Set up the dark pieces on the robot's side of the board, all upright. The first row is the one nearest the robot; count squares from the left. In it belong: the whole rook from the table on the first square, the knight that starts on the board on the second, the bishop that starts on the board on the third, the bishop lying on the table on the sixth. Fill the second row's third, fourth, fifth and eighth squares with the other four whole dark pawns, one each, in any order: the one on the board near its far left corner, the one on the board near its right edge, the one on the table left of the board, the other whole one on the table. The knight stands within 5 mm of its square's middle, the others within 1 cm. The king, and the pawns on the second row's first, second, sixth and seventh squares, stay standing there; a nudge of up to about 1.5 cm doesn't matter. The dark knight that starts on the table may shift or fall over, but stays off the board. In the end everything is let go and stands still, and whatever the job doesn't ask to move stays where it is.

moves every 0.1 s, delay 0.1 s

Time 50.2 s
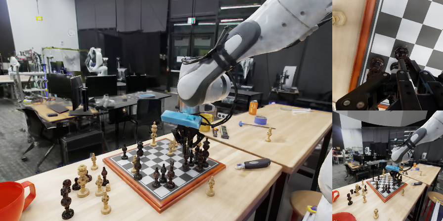C514 R521579412500600501415499553009e587458329

R498500500
hold
hold
hold
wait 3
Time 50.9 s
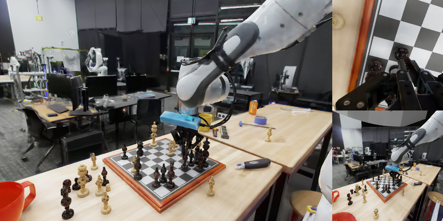C514 R520580411500600501416499554009e587458330

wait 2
R499501499
R499503498
R500503498
R500503499
R501503499500500499527
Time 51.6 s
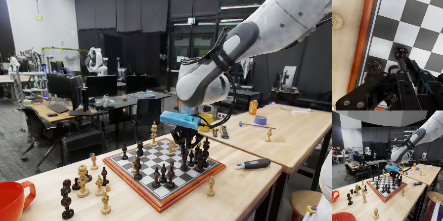C514 R520579411499600501415499553009e587458330

R501503499500500499527
R501503499500500499526
R501503499500500499517
R501503499500500500507
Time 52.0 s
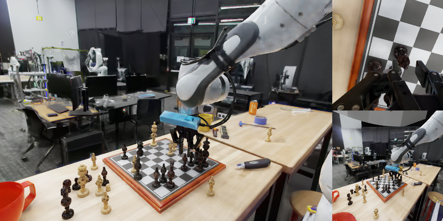C514 R520579411499600501416499554032e587458330

R501503499
R501502499
hold
hold
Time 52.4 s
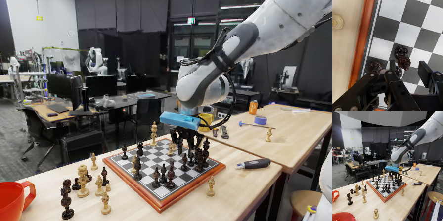C514 R520580411500600501416499554035e587458330

hold
hold
hold
R500495500
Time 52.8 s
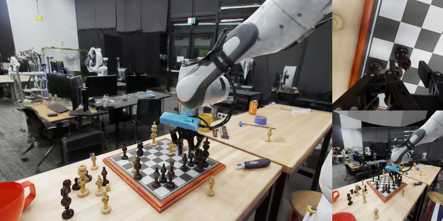C514 R520580411499600501416499554035e587458330

R500492501
R503482504500499500500
R505472507500498500500
R512459515500495499500
R519450521499492498500
R527445530498488498500
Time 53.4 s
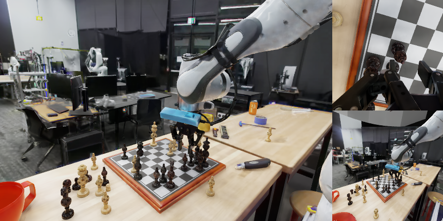C514 R520573414498600503415497552035e589458328

R532444536498486498500
R534453539498486498500
R534462539498487497500
R528474531498489497500
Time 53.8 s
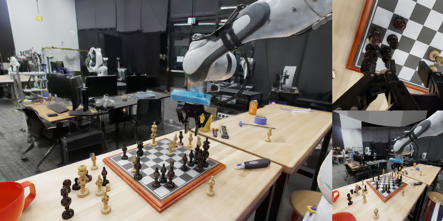C514 R528559424497600503409496542035e592457326

R524496527498489497500
R520515524497489497500
R515518518497492497500
R511524517498493497500
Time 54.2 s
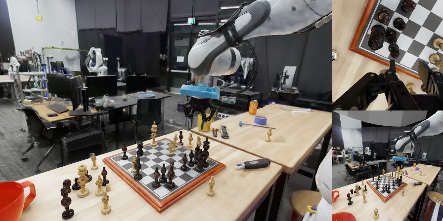C514 R534560430498600502406498535035e591458329

R507524515499494498500
R505521512500495499500
R505520510500496499500
R506518508500496499500
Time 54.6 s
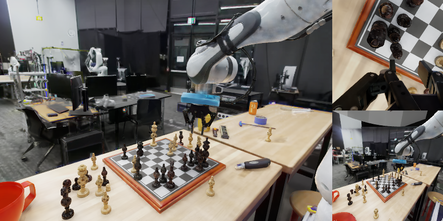C514 R534566432499600501406499533035e589458333

R507516506500497499500
R507513505500497499500
R507511505
R507510505
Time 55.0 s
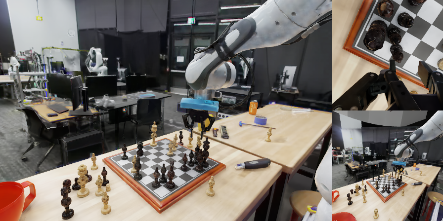C514 R534570432499600501405499532035e588458335

R507510505
R507509505
R507508505
R507507505
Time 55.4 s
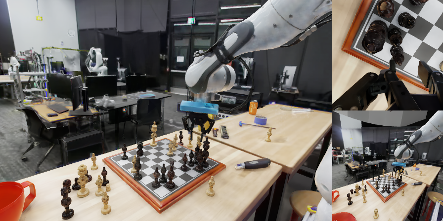C514 R534573432500600501405499532035e587458336

R507504505
R506503504
R506501504
R506501504
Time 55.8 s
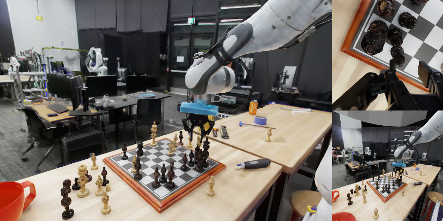C514 R534574432500600501405499532035e586459337

R506501504
R506501504
R506501504
R504501503
R502500502
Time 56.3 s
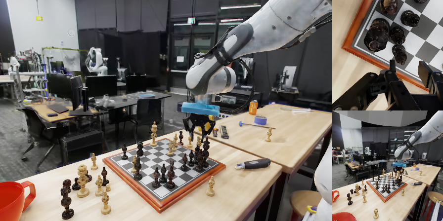C514 R535574433500600501405499531035e587459337

hold
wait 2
R500503501
R500507501
R500512501
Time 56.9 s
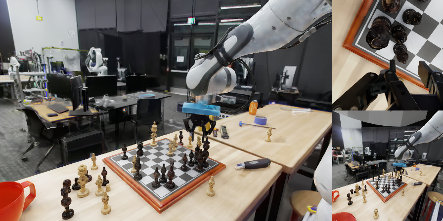C514 R536575434500600501405500530035e586459338

R501517501
R501516500
R501513499
R501507499
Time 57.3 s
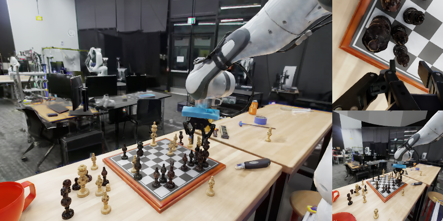C514 R536579434500600501405500530035e585459339

R501503499
hold
hold
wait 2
R500500499500500501464
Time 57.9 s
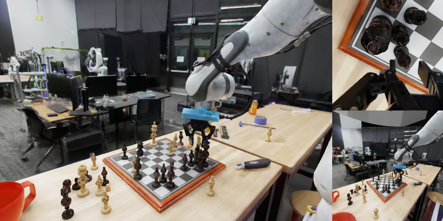C514 R536580434500600501405500530035e585459340

R500499499500500501464
R500499499500500500467
R499499498500500500477
R499499498500500500487
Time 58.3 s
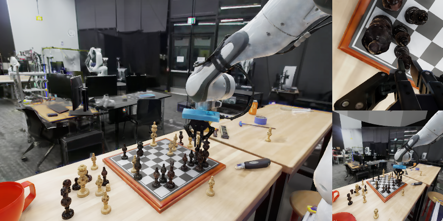C514 R536581434500600501405500530009e585459340

R499498498500500500491
R499498499500500500491
R499499499500500500491
R499499499
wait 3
R500497499
R500494499
R502485498
R504477498
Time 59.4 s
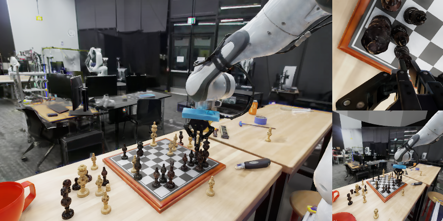C514 R536579434500600502404499530009e586459339

R512477495
R519480493
R519487494
R517499495
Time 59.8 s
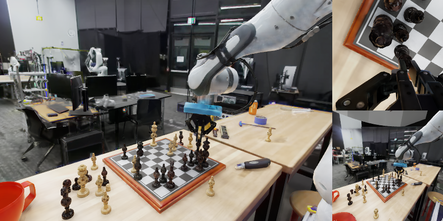C514 R538573433499600503405498530009e588458336

R513507495
R511511496
R508511499
R506510502
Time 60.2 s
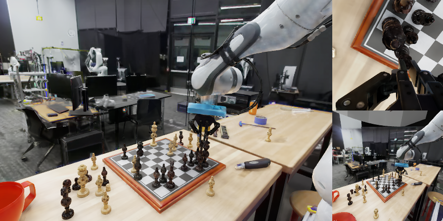C514 R540575432500600501405499530009e589458334

R505510504
R504512505
R503512506
R503511507
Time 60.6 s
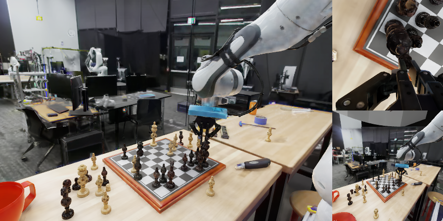C514 R541577430500600501405500530009e589458334

R502509507
R502507508
R502505507
R502505507
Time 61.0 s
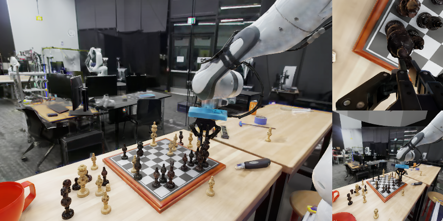C514 R541578430500600501405500530009e588458335

R502504507
R502504507
R501503505
R500501504
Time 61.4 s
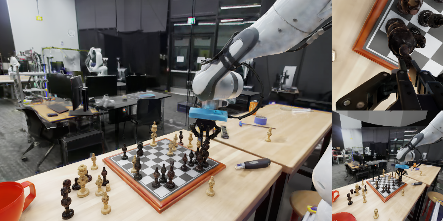C514 R542579431500600501405500530009e588458336

R499499503
R499498503
R499498503
R500498501
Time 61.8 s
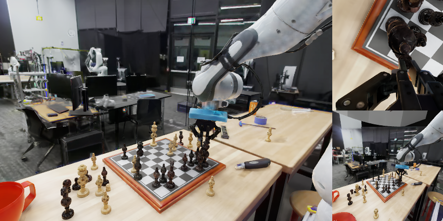C514 R542579432500600502405500530009e588458336

R500499500
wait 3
R501503498
R500505498
R500505498
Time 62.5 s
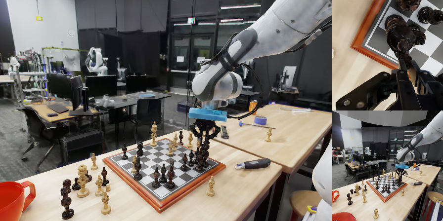C514 R542579432500600501405500530009e587458337

R500504498
R500502498500501501527
R500501499500501501527
R500500499500501501527
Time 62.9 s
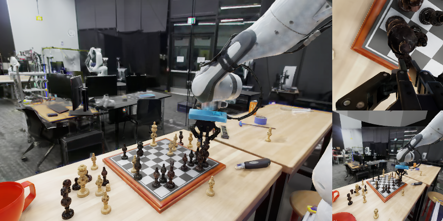C514 R542580432501600501405500530018e587459337

R499500499500501501517
R499500499500500501508
hold
hold
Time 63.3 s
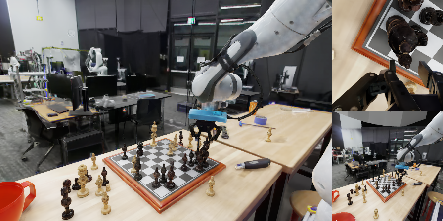C514 R542580432500600501405500530036e587459337

hold
hold
hold
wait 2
R500496499
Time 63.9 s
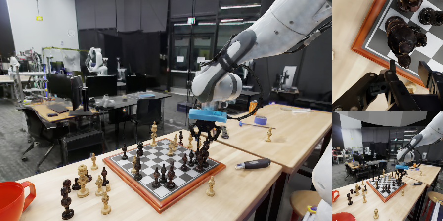C514 R542580432500600501405500530036e587459337

R500493499
R499482502
R498471505
R492463518
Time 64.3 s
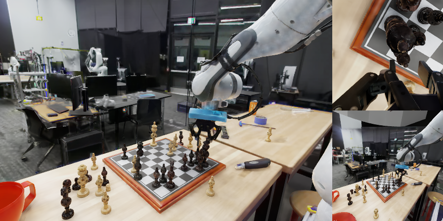C514 R541579433499600502405499530036e587458337

R488458529
R484469539
R482482544497500498500
R482496546496500498500
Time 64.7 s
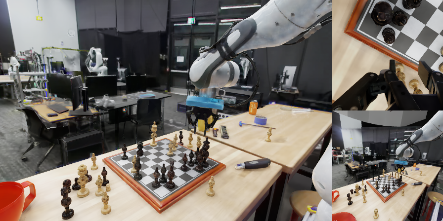C514 R537567442498600505405496530036e586459339

R481507547496500497500
R481511548496500497500
R482512545496500498500
R481512545496500498500
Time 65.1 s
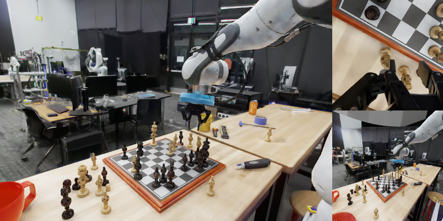C514 R532568455498600504405497530036e581462349

R481512545496500498500
R484509536496500498500
R484510534496500498500
R484509530496500498500
